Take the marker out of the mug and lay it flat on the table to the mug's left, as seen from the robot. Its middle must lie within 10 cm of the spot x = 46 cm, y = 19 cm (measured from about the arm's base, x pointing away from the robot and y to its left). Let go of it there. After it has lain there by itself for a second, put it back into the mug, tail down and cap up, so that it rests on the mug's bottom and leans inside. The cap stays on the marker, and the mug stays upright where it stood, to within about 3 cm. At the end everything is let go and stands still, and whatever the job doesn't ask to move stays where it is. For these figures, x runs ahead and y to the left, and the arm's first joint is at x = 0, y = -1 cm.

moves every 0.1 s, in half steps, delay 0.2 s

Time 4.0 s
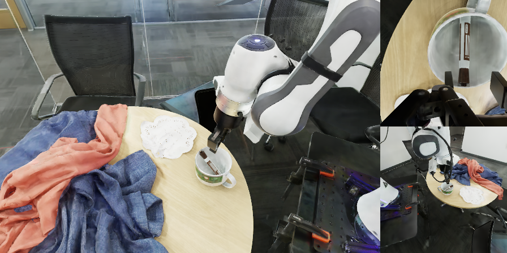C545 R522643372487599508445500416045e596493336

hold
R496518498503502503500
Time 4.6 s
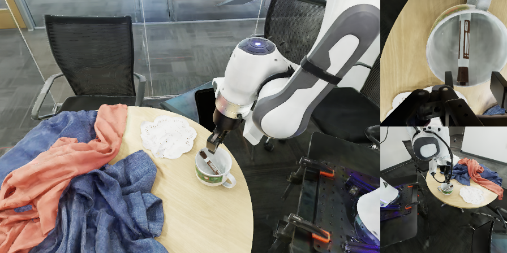C545 R520645372485598510445500416045e594494337

R494568500501510502500
R491556505501508502500
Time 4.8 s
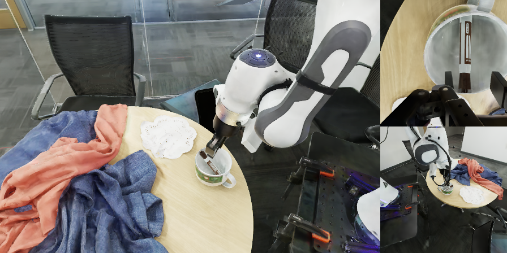C545 R520651372483598511443500418045e589497338

R489548509503506500500
R492538509
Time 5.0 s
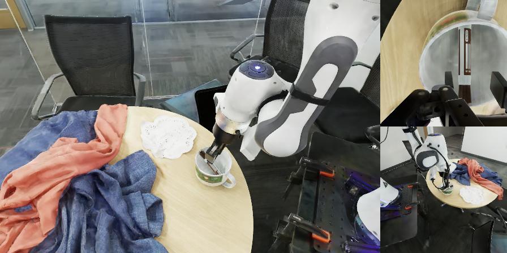C545 R520656371483598511442499418045e584500339

R492532507
R494528505
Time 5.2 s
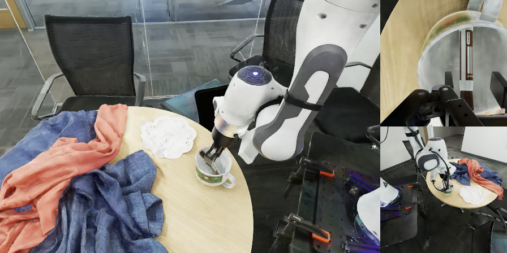C545 R520660372483598511442499419045e581503340

R495524507
R497522505
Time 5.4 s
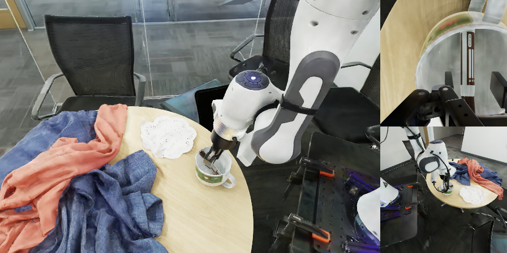C545 R519662372483598511442499418045e578505341

R497516505
R497516505
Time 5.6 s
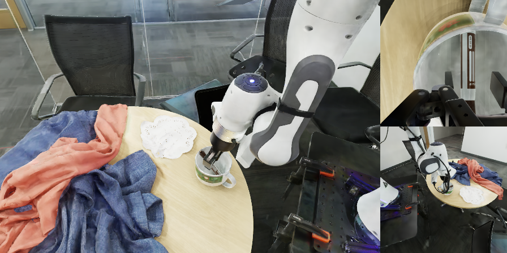C545 R519664372483598511442499418045e577506341

R497514505
R497512505
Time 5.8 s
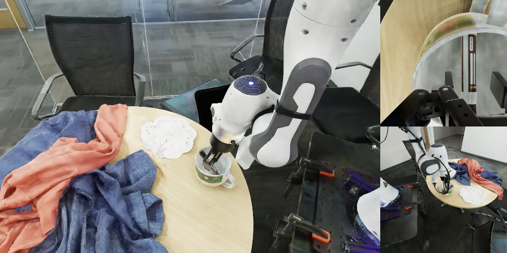C545 R519665372483598511442499418045e575507342

R500510506
R500506506
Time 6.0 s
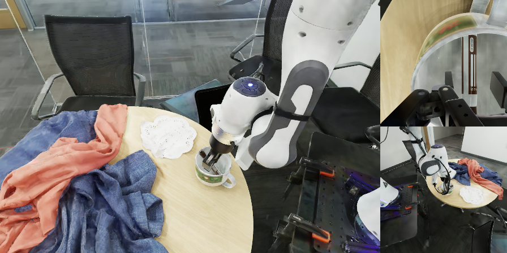C545 R519667372483598511442499418045e575508342

R500502506
R501498504
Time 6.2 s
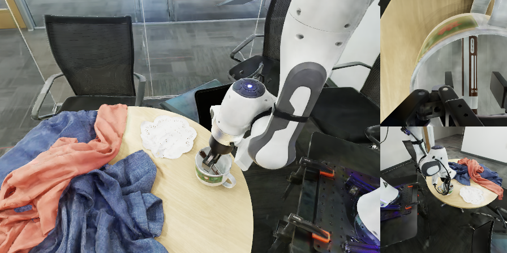C545 R519667372483598511442499418045e574509342

R501498504
R501498504
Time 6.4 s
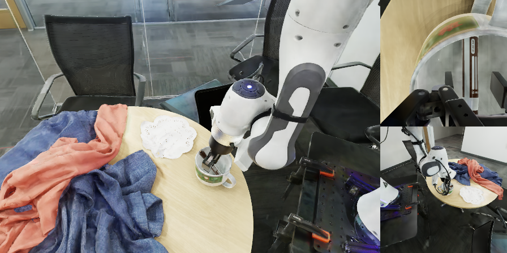C545 R519668372483598511442499418045e574509342

hold
hold
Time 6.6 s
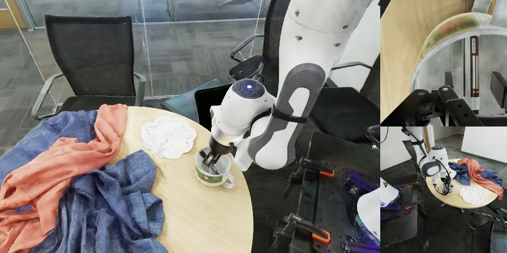C545 R519668373483598512442500419045e573509342

hold
hold
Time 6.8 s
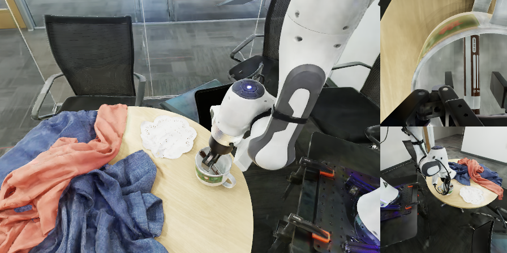C545 R519668373483598512441500419045e573509341

hold
hold
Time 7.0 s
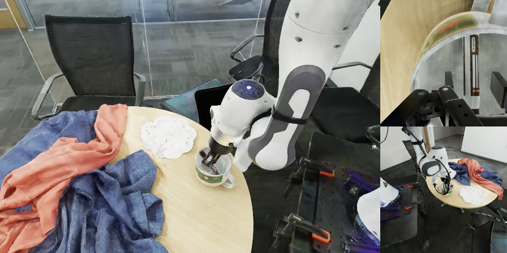C545 R518668373483598513441500420045e573509341

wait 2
R502500499500500500460
R502500499500500500460
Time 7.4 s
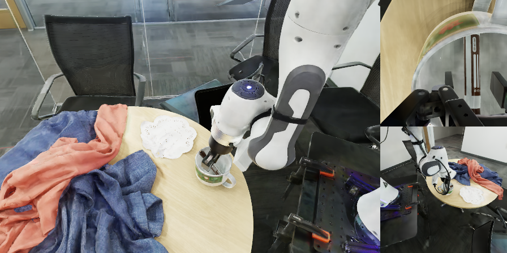C545 R519668373484598513440501420045e573509341

R502500499500500500460
R502500499500500500467
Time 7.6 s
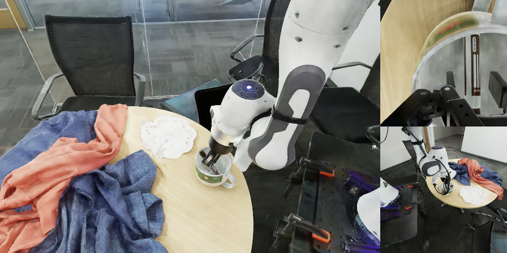C545 R519668373484598513440501420038e573509341

R502500499500500500476
R502500499500500500485
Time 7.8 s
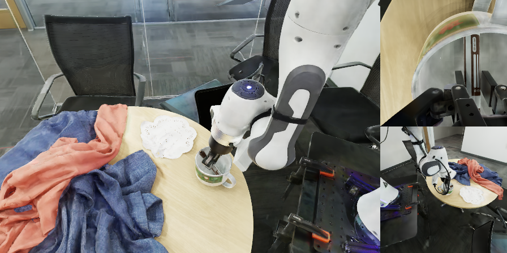C545 R519668373483598513440500420020e573509341

R502500499500500500485
R502500499500500500485
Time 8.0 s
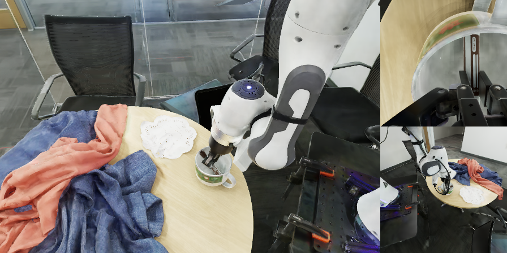C545 R519668373483598513440500420015e573509341

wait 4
R502474499
R503448497497500497490
R498404501493500492490
R495364504489500488490
R487342488486498481490
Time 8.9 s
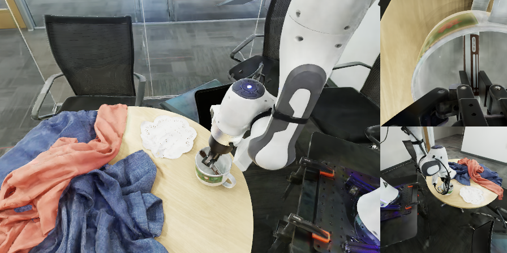C545 R518666373484598513440500420015e575508341

R482334476482496476490
R480376446482496473490
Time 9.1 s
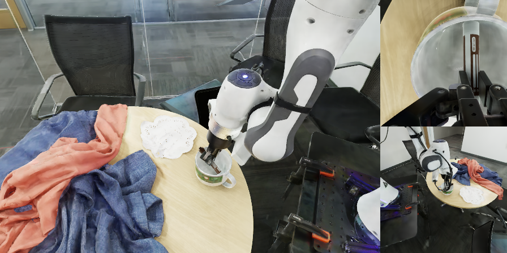C545 R517659372487599510439500421015e580503340

R477424425482496476490
R478466411482496476490
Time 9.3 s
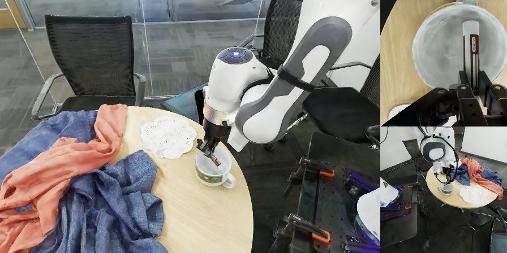C545 R516648370493600505439500421015e588497338

R485490437487498482490
R481498439488500484490
